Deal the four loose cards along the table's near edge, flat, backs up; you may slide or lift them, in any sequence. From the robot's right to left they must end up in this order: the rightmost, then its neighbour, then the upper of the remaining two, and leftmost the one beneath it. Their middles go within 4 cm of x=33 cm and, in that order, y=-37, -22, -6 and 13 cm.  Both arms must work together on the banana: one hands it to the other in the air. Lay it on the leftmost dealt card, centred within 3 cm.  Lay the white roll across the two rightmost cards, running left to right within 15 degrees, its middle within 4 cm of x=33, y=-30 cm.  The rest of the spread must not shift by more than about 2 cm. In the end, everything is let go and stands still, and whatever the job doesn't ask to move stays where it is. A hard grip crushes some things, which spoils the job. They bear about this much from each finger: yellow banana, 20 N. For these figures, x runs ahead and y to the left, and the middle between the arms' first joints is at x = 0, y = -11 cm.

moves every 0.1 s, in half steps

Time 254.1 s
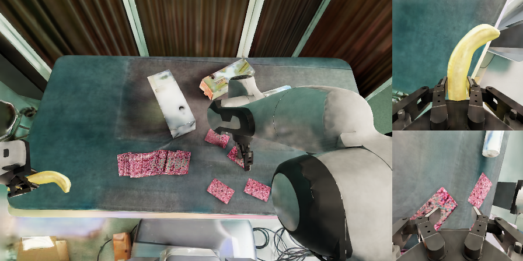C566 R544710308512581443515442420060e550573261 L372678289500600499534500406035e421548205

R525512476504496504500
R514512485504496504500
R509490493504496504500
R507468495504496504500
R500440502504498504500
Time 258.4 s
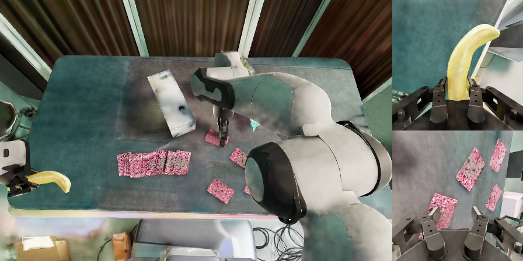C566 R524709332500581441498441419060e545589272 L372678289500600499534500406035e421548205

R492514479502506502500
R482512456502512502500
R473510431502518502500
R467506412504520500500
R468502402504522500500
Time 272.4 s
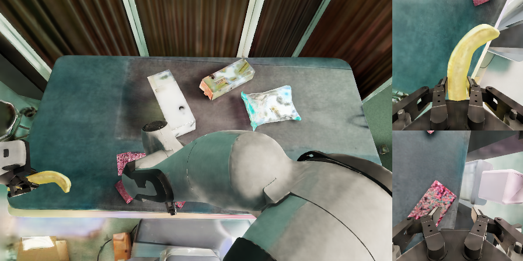C566 R478710272508586449512449415060e530566247 L372678289500600499534500406035e421548205

R480484498498510502500
R484448498498508500500
R490416497498508500500
R530410499504508500510 L518502504
R568416503510510501510 L533504508
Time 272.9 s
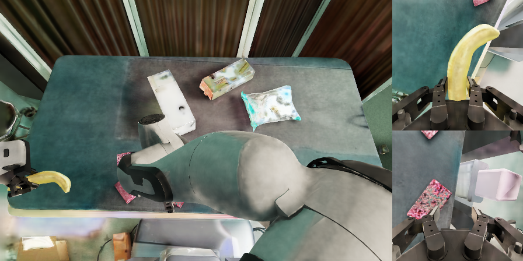C566 R478701274507586449511449415065e532563243 L372678289499600499534500406035e421548205

R618442502514510501509 L578510520
R659466499516510502500 L618516528
R681484499518508504500 L651520534
R687492503522508504500 L667524536
R684494505526506503500 L663524535504496498500
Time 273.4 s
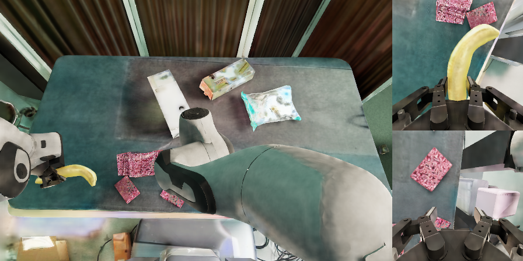C566 R505696278504590456508456410070e542554231 L393680295499600498532498405035e423548206

R682492505526506503500 L653524532504496498500
R678490505526504501500 L628520525504496498500
R676488506526504503500 L604520521504494498500
R674488506526504503500 L573518516504494496500
R672488508526504503500 L551518511502494496500
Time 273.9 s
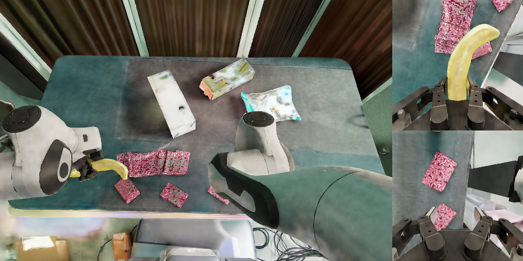C566 R540695281503595469505468405070e550550219 L415681300499600499532500405035e426548207

R670490508526504503500 L527518507502494498500
R668490508526504503500 L516518504502494498500
R666492509526504503500 L512520503
R666492509526504503500 L510520503
R666492511524504501500 L510520501
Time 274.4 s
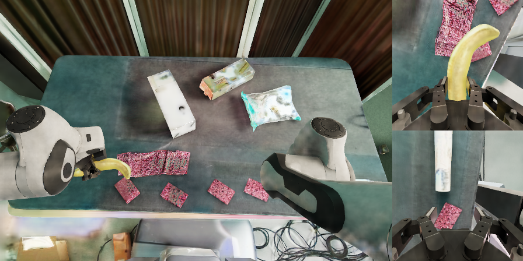C566 R573693285501598482503482402070e557549214 L417681300499600500532500405035e427548207

R664492511524504501500 L510518501
R664492513524504501500 L510518501
R665492519524502501500 L508514503
R664500523520502500500 L504508502
R660510527518504502500 L502502504
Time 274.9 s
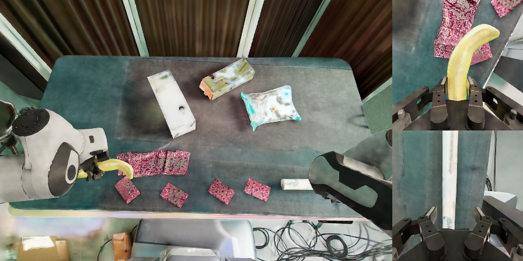C566 R604690286500600497502497400070e562549213 L418684300500600500534500406035e427548209

R640524529510504501500
R624536527 L498496504
R592540526 L498494504
R566538523 L498494504
R538530518 L498496502
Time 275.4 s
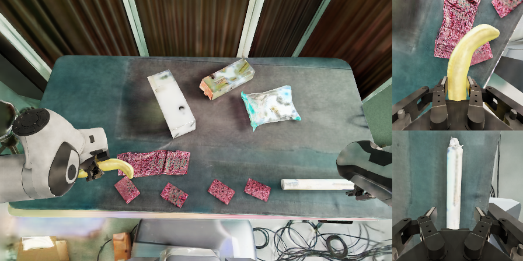C566 R623693288500600499501499400070e568551222 L418684301500600500534500406035e427548209

R523522514
R513514511
R511510509
R509510509
R509510509
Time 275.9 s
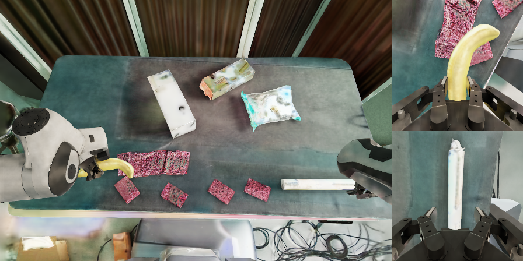C566 R624694289500600499501499400070e569552225 L418684301500600501534501406035e427548209

R509510507
R508510505
R504508504
R500504504
R496500504
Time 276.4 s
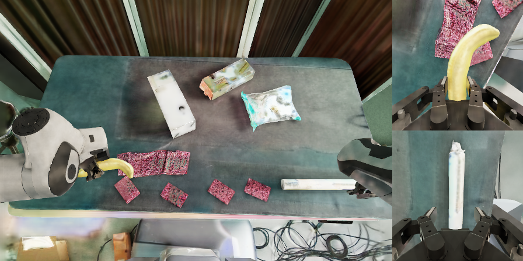C566 R626695290500600499500499400070e570553226 L418684301500600500534500406035e427548209

R496498502
R496496502
R498496500
hold
R498496498
R498498498
R498498498
R498498498
R490510497
R482522496500502500500
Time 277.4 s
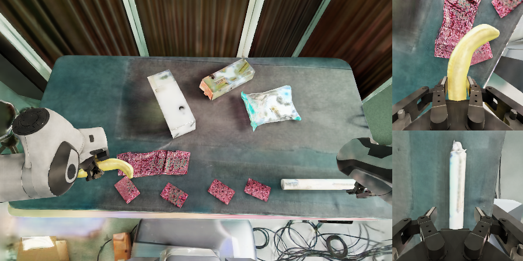C566 R625695290500600500500500400070e569553227 L418684301500600500534500406035e427548209

R472546495
R464570494500504500500
R468584495
R479590494
R490574495
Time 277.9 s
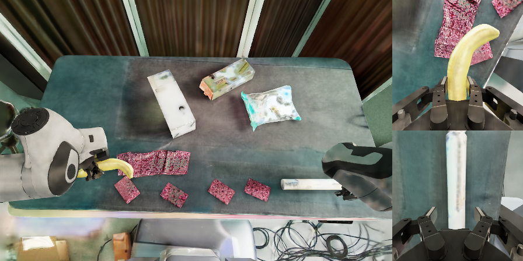C566 R620705290500600500498500400070e570556233 L418684301500600500535500406035e427548209

R498558496
R502534498
R504518500
R506508505502498500460
R506506505502498500460
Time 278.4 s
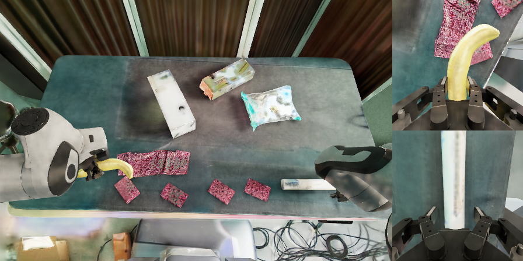C566 R620710289501600499498499400061e572558238 L418684301500600500534500406035e427548209

R504506504500498502460
R504506502500498502460
R502506502500500502460
R502506500500500502465
R502506500500500500465
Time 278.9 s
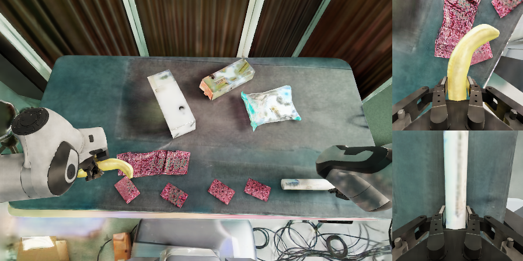C566 R620710289500600500498500400035e572559238 L418683301500600500534500406035e427548209

R502506500498500500465
R500506500
R500506500
R500506500
R500506500
R500494500
R500482500
R500464500
R500446498
R498442498
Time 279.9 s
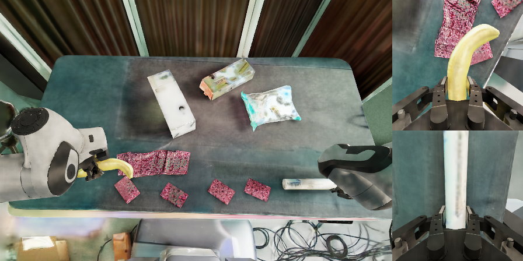C566 R622709290500600499499499400035e573558237 L418683301500600500534500406035e427548209

R492438497
R486444497
R483452494
R483460492
R483464490
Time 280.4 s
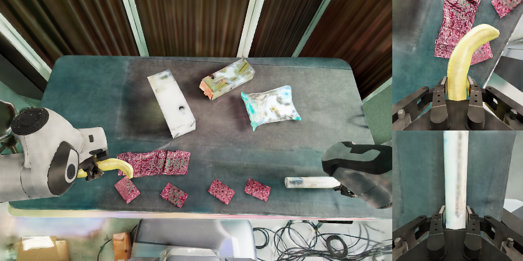C566 R622706291500600499499499400035e572557235 L418683301500600500534500406035e427548209

R483466490
R483466490
R485466492
R486468497
R492474499
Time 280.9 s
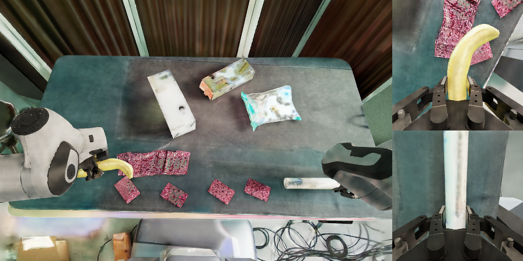C566 R621704289500600498498498400035e570556233 L418683301500600500534500406035e427548209

R498482502
R502492502
R504500502
R504504502
R504506502
R504506502
R504506502
R504506502
R504506502
R504506502
R504506502
R486506503 L511512493
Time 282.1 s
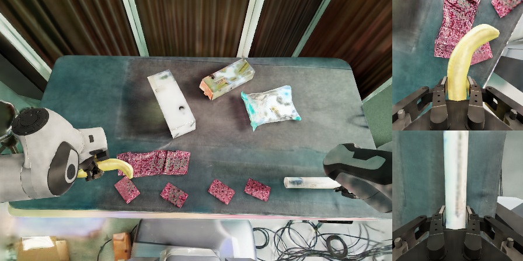C566 R620701289500600500498500400035e569554230 L418684300500600500534500406035e427548209

R468506501 L522526486500498500500
R420504500 L545556471500494500500
R378502497 L569582459500490500500
R342498496504498500490 L574594462500488500500
R324488494506496501490 L570598469500488500500
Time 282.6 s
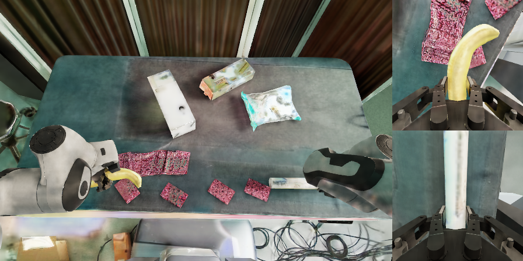C566 R604705289500600496498496400035e566554230 L424692293500600500537500407035e427548212

R320480489508496501490 L550596487500490500500
R325474486508498501490 L532596499500492500500
R329474484510498501490 L519582508
R331474484510498501490 L515570512
R333478485508498501490 L515556512
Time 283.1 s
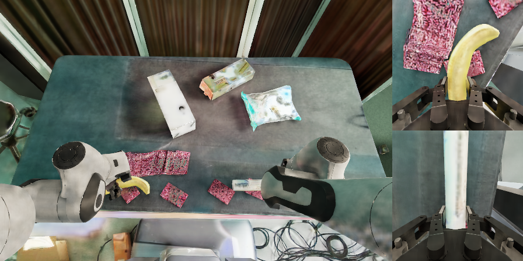C566 R571704288500600497500497400035e558551223 L428705290499600500538501408035e428550224

R333480485508500501490 L514544516
R353482487508500499490 L514532520
R370486488508500501490 L514524520
R408500490506500501490 L514520520
R436516493506500501490 L514518518
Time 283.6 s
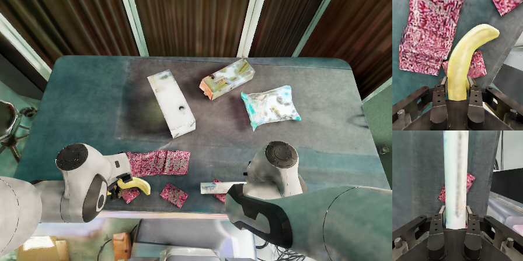C566 R544704286501600498501498400035e552550221 L428707290499600500538500408035e429551228

R468528497 L514518518500496498523
R486540499 L514518518500496498523
R496542500 L512518515498498500521
R498540500 L509516509498498500509
R498528502 L506492505
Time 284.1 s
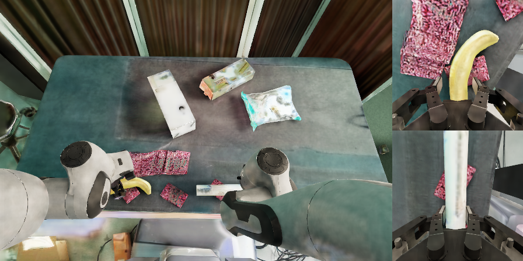C566 R541709285501600498500498400035e550551226 L429709292500600500540500408058e429552230

R499516506 L502468500
R499508508504500500531 L500426498
R499504512504500500531 L501390494
R499502510504500500531 L499348490500500500527
R499502510504500502524 L499318486502500500527
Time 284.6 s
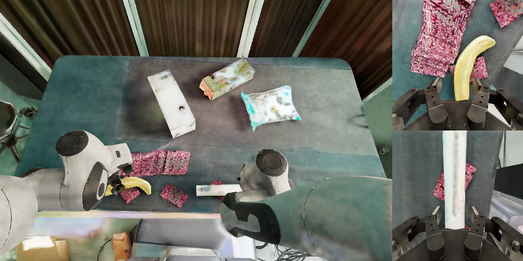C566 R541710285500600499500499400060e550552227 L430699295500600498540498408066e429550221

R501484506502500500512 L500306480504500500526
R502466504 L499306476504500500513
R500430502 L497332472
R496394500 L497358472
R480362496500500502519 L497400472
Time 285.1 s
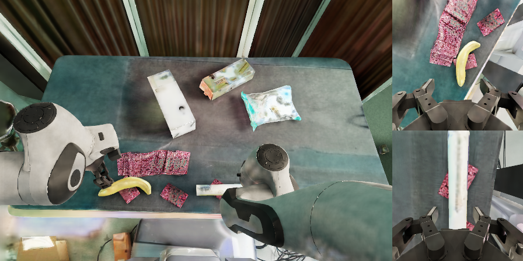C566 R541704287501600499500499400067e551550221 L430669295500600500540500408085e428548192

R463344492502500502519 L497432474
R431334485504500502518 L497462476
R406336480502500502506 L495478475
R394342479 L495486475
R394350479 L495488475
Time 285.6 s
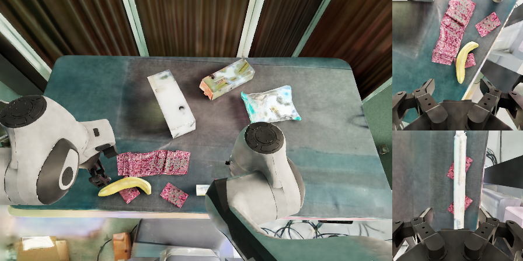C566 R529676289502600500501500400085e553548195 L430664295500600501540500408085e428549187

R408374480 L495486475
R424394480 L495486475
R446424480497502506500 L496486479
R462446478497502506500 L496488483
R476468477495502506500 L495492487
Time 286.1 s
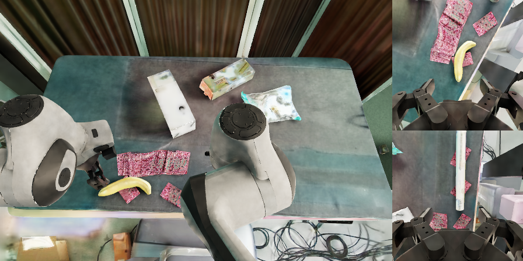C566 R517661289502600502500502400085e554549186 L430662293500600499540499408085e428550185

R484480476496502504500 L495500489
R489486475 L495504493
R489488475 L496506498
R489488475 L496506502
R491488475 L496504504
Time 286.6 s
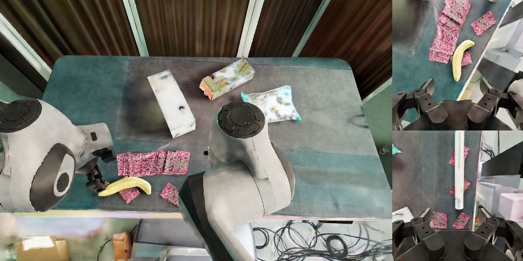C566 R516660288502600500500500400085e554549185 L430662291500600499540499408085e428550182

R492488479 L495502506
R495488485 L495502506
R499492492 L495502506
R500498496 L497502506
R502504496 L497502506
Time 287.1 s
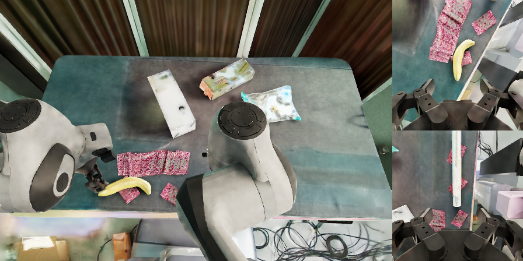C566 R515657286500600500499500400085e554550183 L430662292500600500540500409085e428550182

R502508498 L500502504
R502508498 L500502504
R502506500 L500502504
R500504502
hold
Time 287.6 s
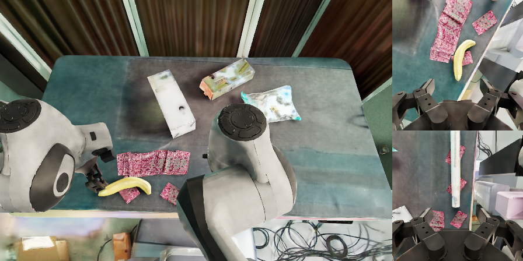C566 R516658286501600499499499400085e554550183 L430662292500600500540500408085e428550183

R500502504
R500500504
R500500504
R500500504
hold
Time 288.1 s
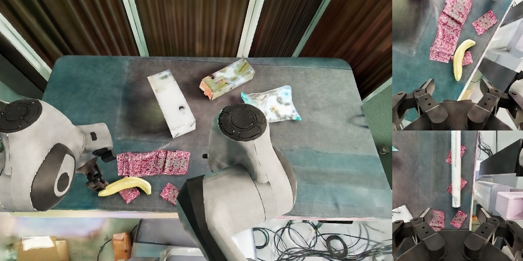C566 R515658286501600500500500400085e554550183 L430662292500600500540500408085e428550183

hold
hold
hold
hold
hold
hold
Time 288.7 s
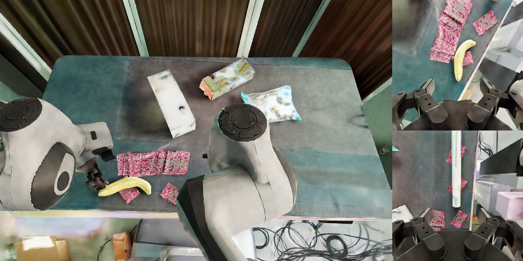C566 R515658286500600500500500400085e554550183 L430662292500600500540500408085e428550183

hold
hold
hold
hold
hold
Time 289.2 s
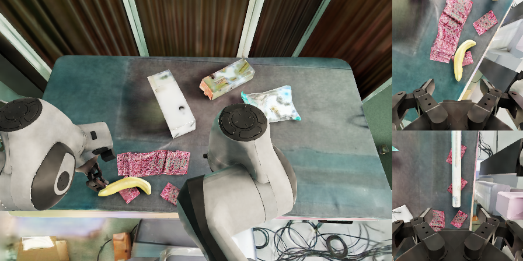C566 R515658286500600500500500400085e554550183 L430662292500600500540500408085e428550183

hold
hold
hold
hold
hold
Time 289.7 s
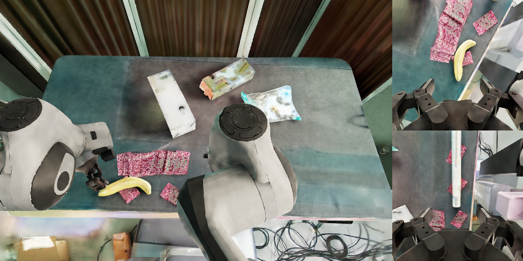C566 R516658286500600500500500400085e554550183 L430662292500600500540500408085e428550183

done
